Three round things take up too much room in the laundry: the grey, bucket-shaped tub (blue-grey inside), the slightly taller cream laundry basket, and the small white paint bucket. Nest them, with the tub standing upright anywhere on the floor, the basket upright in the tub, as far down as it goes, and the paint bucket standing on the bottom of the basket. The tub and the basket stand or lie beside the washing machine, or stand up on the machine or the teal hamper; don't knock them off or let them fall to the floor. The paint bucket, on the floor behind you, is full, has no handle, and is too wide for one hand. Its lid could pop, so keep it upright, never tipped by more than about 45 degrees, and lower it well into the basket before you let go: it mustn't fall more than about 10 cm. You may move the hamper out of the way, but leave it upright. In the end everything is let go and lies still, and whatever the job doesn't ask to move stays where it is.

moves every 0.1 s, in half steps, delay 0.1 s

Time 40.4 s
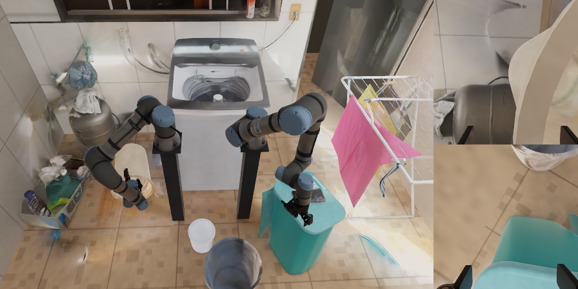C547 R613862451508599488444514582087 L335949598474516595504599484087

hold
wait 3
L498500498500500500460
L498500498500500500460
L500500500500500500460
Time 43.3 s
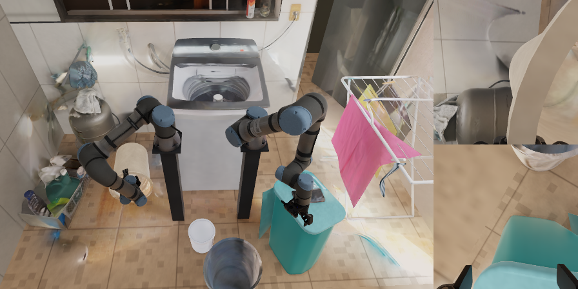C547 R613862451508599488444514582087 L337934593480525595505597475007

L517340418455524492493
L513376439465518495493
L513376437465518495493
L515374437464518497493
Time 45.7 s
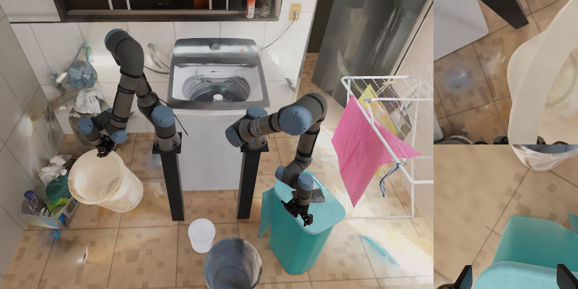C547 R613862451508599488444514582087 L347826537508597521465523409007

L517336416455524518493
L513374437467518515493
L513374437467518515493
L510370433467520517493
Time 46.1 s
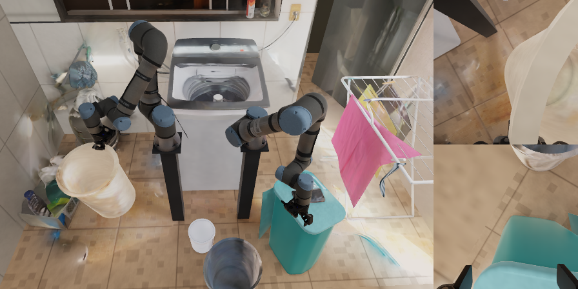C547 R613862451508599488444514582087 L349809528502600505456505410007

L508398447473516514493
L507426461481512510493
L504456478488506505493
L501476488494502502493
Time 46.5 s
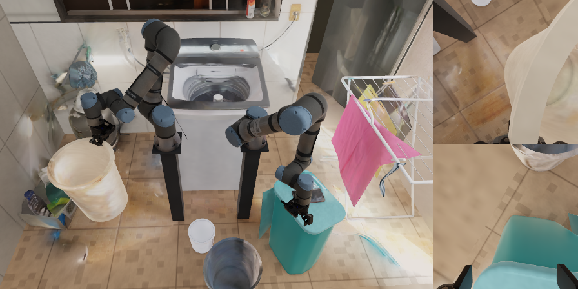C547 R613862451508599488444514582087 L350797523497600495451494413007

L499488494
L500492496
L500496498
hold
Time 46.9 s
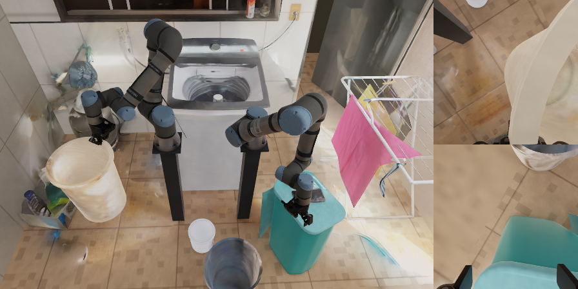C547 R613862451508599488444514582087 L350796522496600493450492413007

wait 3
L499502494
L500504474500492500493
L501508444500484500493
L506510405500472500493
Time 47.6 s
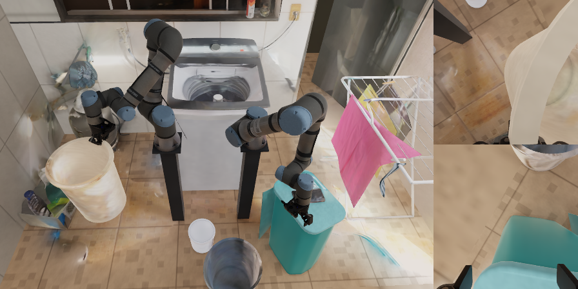C547 R613862451508599488444514582087 L350796520496600493452492413007

L517516364500460500493
L533522323500448500493
L554528287498438500493
L584536256498428500493
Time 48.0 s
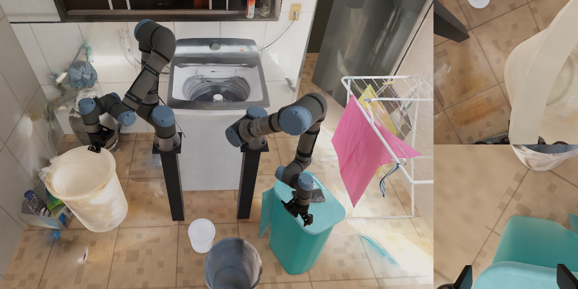C547 R613862451508599488444514582087 L352798503498600493468492406007

L574530307498444500493
L603538293498438500493
L638546282498432500493
L618538325498444500493
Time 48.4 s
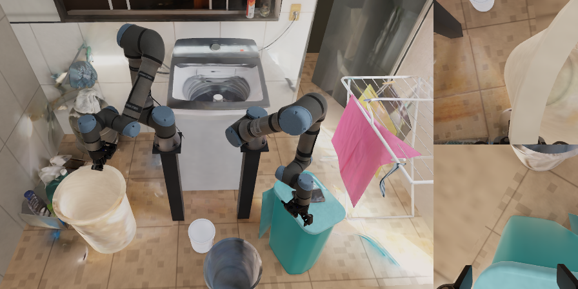C547 R613862451508599488444514582087 L362802477500600491494491401007

L658546308498436500493
L700556302498428500493
L669548343500442500493
L715558337500432500493
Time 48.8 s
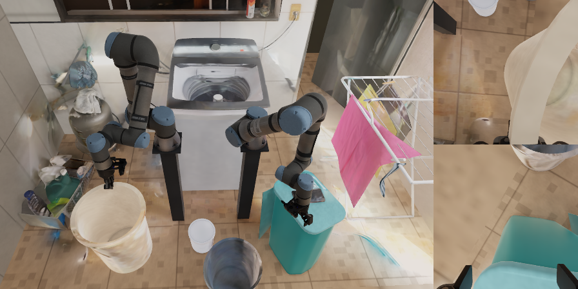C547 R613862451508599488444514582087 L382808453502600491522490403007

L665544388500450500493
L711556382500440500493
L755568386498432500493
L715558412498444500493
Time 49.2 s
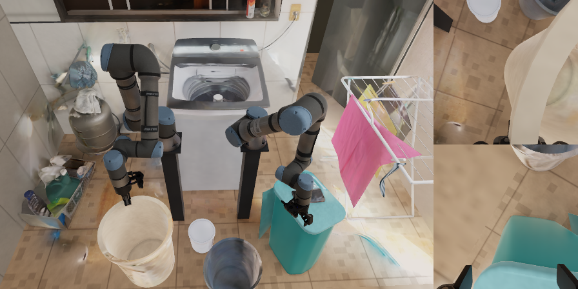C547 R613862451508599488444514582087 L405814437504600491545490411007

L754568420498436500493
L688552450500454500493
L725562459500446500493
L753570475500440500493
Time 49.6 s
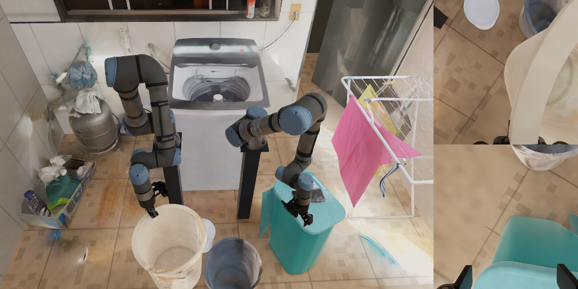C547 R613862451508599488444514582087 L432821428506599492565490424007

L707558484500452500493
L729564501500448500493
L728566517500448500493
L731568531498446498493
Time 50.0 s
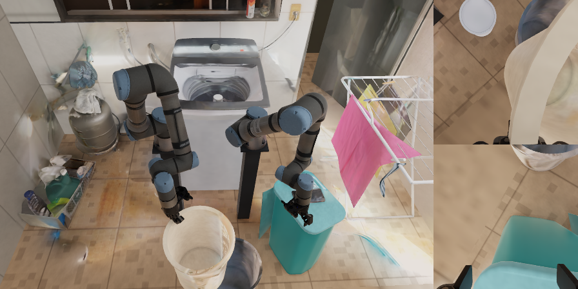C547 R613862451508599488444514582087 L460828426508599493580490440007

L718566540498450498493
L684558543500456498493
L638544537500468500493
L589530527500480500493
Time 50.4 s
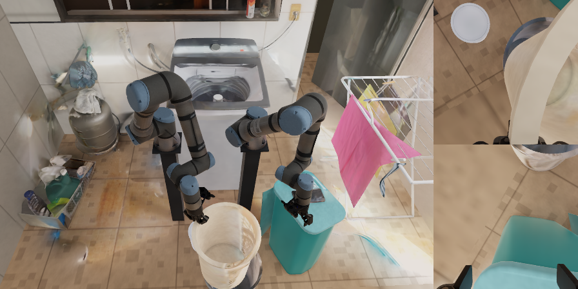C547 R613862451508599488444514582087 L485836430510599495590489458007

L550518518500488500493
L525510510500494500493
L510506505
L504504502
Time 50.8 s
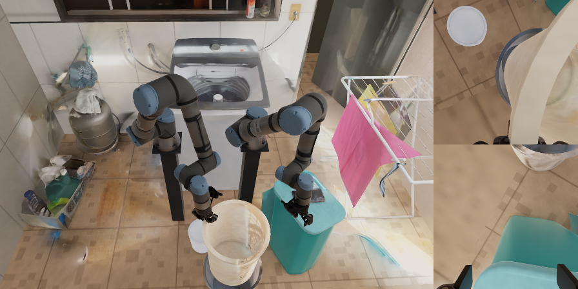C547 R613862451508599488444514582087 L491838432510599495592489462007

hold
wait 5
L502514498
L507550491
L513604487
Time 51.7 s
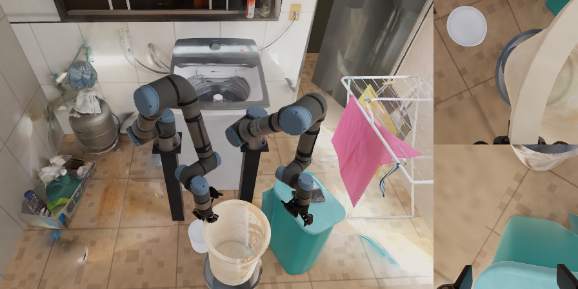C547 R613862451508599488444514582087 L492839432510599495592489463007

L515664485
L511716489
L502750502
L497702506
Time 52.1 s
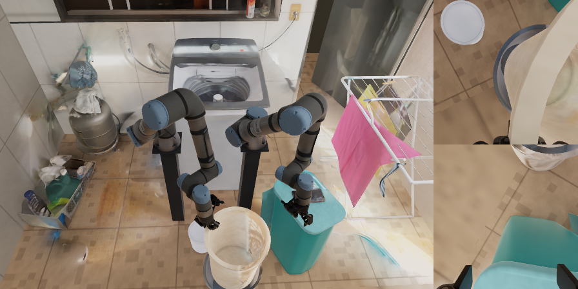C547 R613862451508599488444514582087 L494859430510599495592489463007

L487700517
L482680524
L482648524
L484606519
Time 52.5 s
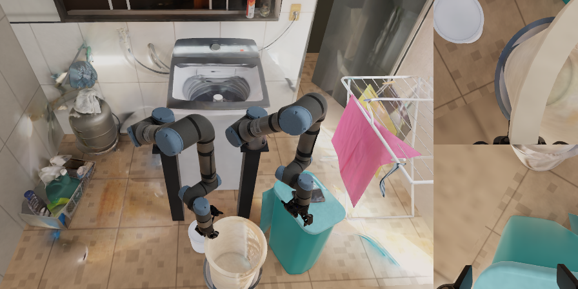C547 R613862451508599488444514582087 L492883432510599495592489463007

L489564513
L495534508
L496516504
L498508502
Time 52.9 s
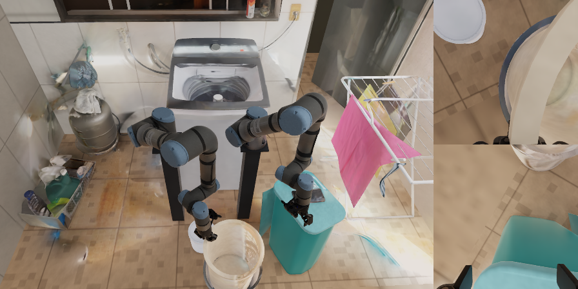C547 R613862451508599488444514582087 L491891434510599495592489463007

L498504502
hold
hold
L502518498
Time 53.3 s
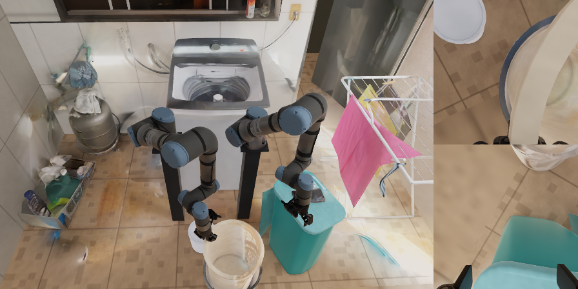C547 R613862451508599488444514582087 L491892434510599495592489463007

L507564493
L511626489
L509680489
L505704494
L500682498
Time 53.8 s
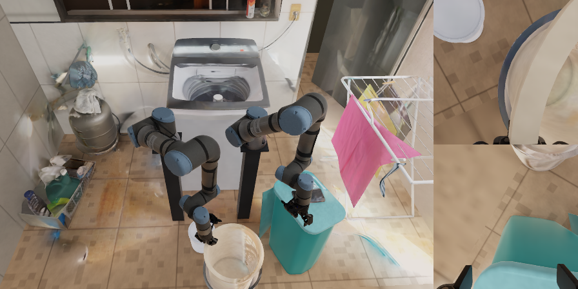C547 R613862451508599488444514582087 L492907433510599495592489463007

L498632502
L496580502
L498542502
L498520500
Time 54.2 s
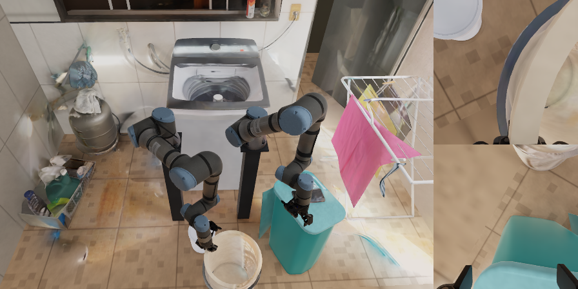C547 R613862451508599488444514582087 L492923433510599495592489463007

L500508500
hold
hold
hold
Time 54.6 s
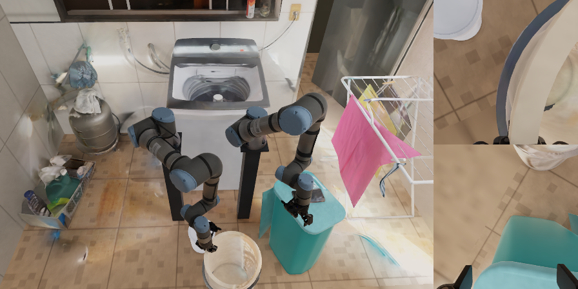C547 R613862451508599488444514582087 L492924433510599495592489463007

L500500500
L500502500
L500504500
L500506500
L500508500
L500508500
L500508500
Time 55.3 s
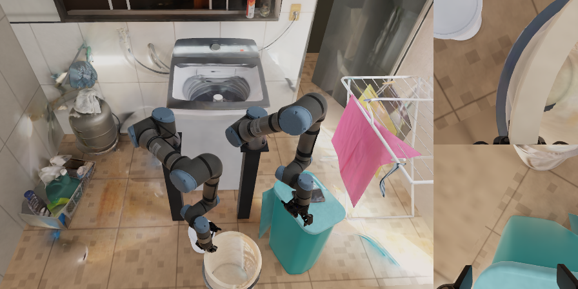C547 R613862451508599488444514582087 L492925433510599495592489463007

L500506500
L500506500
L500506500
L500508500
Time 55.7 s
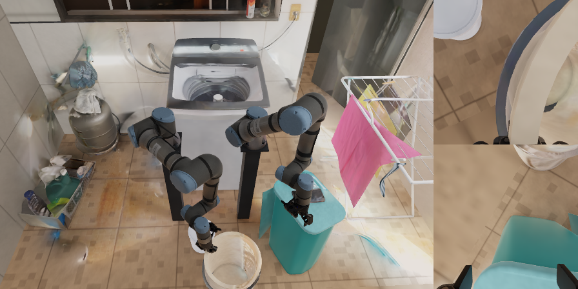C547 R613862451508599488444514582087 L492925433510599495592489463007

L500500500
L500500500
L498498502
hold
L498498502500500500532
L498498500500500500532
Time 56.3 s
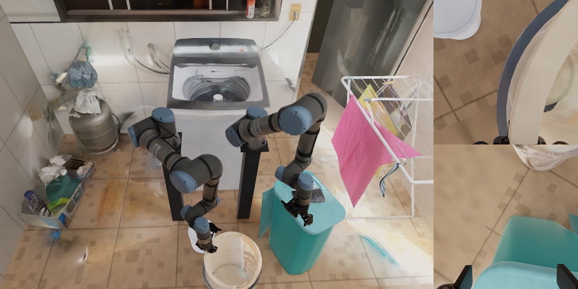C547 R613862451508599488444514582087 L492926433510599495592488463007

L498498500500500500532
L500498500500500500532
L500498500500500500525
L502498498500500500510
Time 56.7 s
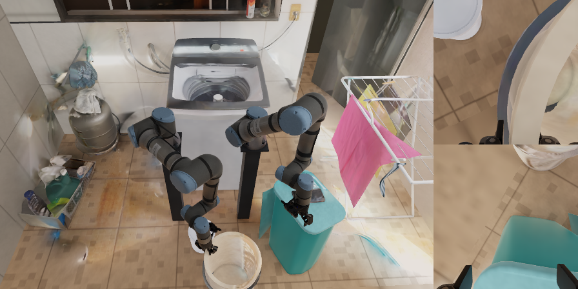C547 R613862451508599488444514582087 L492926433510599495592489463039

hold
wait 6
L500472500
L500442502
L498410502
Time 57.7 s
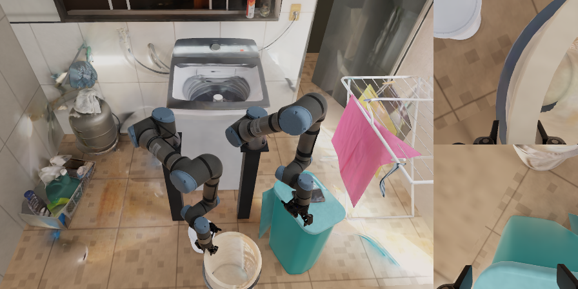C547 R613862451508599488444514582087 L492924432510599495592489463039

L498386502
L493400513500506500513
L488422521500512500513
L482444530500516500513
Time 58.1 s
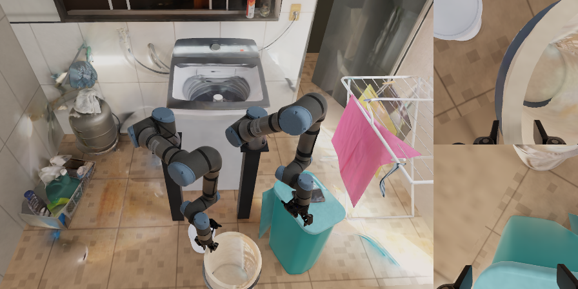C547 R613862451508599488444514582087 L492912433510599495592489462039

L479460534500520500513
L477468536500522500505
L479474536500520500500
L479476536500522500512
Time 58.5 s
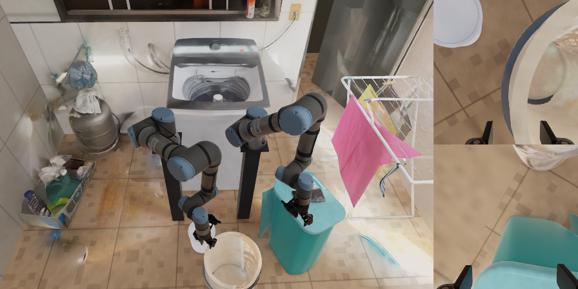C547 R613862451508599488444514582087 L489907437510599494588488454052

L479476536500522500512
L479476538500522500512
L477476538500522500512
L477476538500522500505
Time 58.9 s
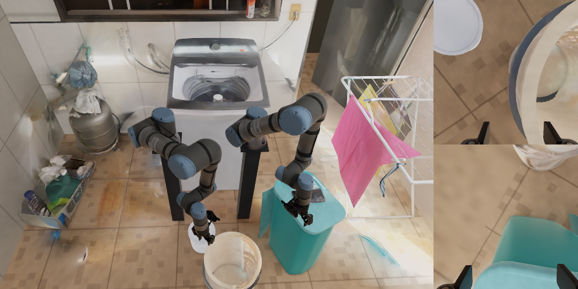C547 R613862451508599488444514582087 L487904441509599493583488446064

L479478536500522500500
L479476536500522500512
L479476536500522500512
L479476538500522500512
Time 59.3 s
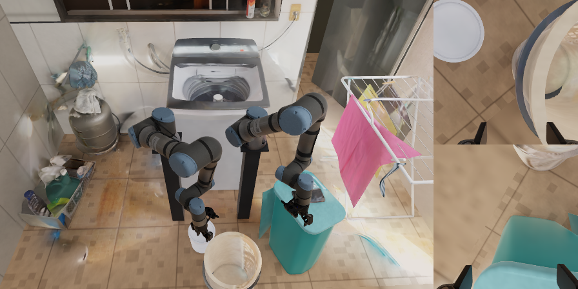C547 R613862451508599488444514582087 L484901445509599492578488439064

L479476536500522500512
L479478536500520500505
L481480532500518500500
L482482530500516500500
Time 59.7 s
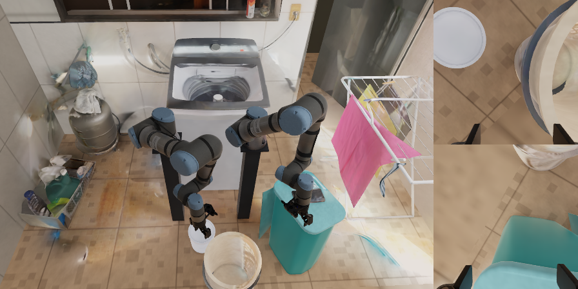C547 R613862451508599488444514582087 L482898449508599492572488432076

L484484525500514500511
L486486523500514502511
L488486521500512502511
L488488521500512500511
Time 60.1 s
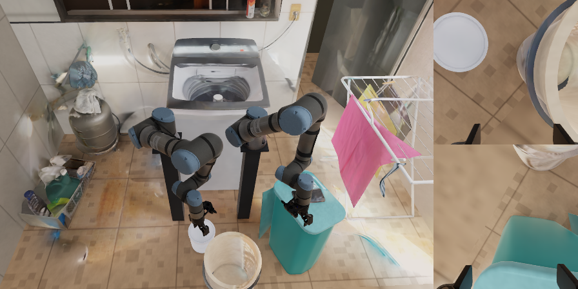C547 R613862451508599488444514582087 L480897452507599491568488428083

L490488519500510500505
L489490517500510500500
L491490515500508500500
L491490515500508500500
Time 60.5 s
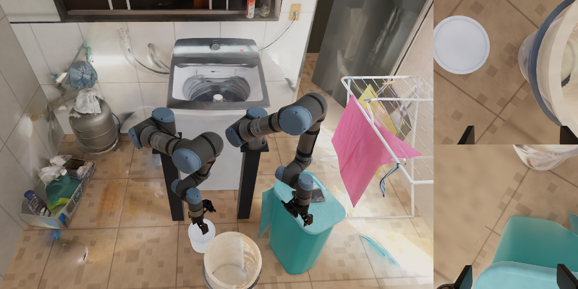C547 R613862451508599488444514582087 L479895454507599491565488425087

L493492513500508500500
L493492513500506500500
L493494511
L495494510500506500500
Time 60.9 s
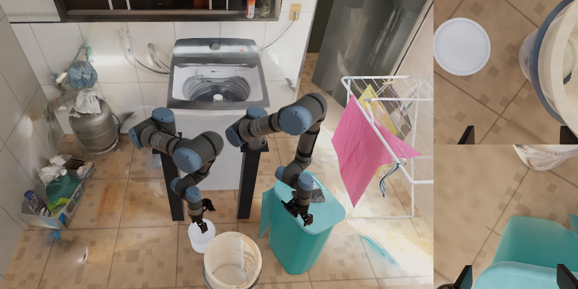C547 R613862451508599488444514582087 L478894456507599491563488423087

L495494508
L495494508
L495496508500504500500
L495496508
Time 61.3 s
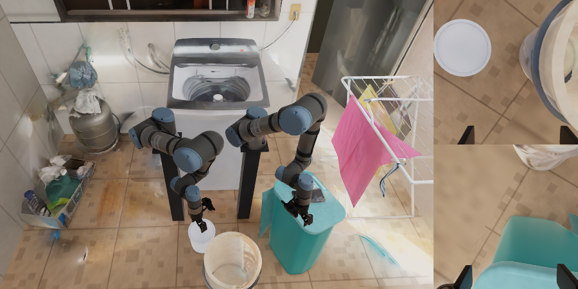C547 R613862451508599488444514582087 L478894457507599491561488422087

L495496508500504500500
L495496508
L495496508500504502500
L495496508
